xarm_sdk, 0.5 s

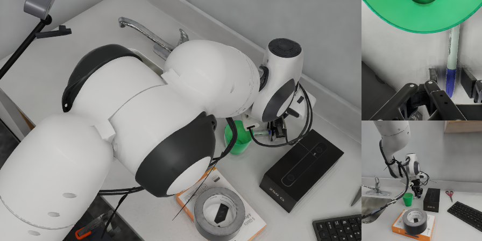R 708 -86 19, 10 -9 -99, 67 74 0, 34. Camera 119 -275 897, 41 38 -83, 68 -73 0
arm.set_servo_cartesian([707.9, -86.3, 18.7, 179.9, 7.5, 138.1])
arm.set_gripper_position(357)

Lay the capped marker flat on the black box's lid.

arm.set_servo_cartesian([714.9, -87.3, 12.9, 180.1, 8.9, 138.0])
arm.set_gripper_position(0)
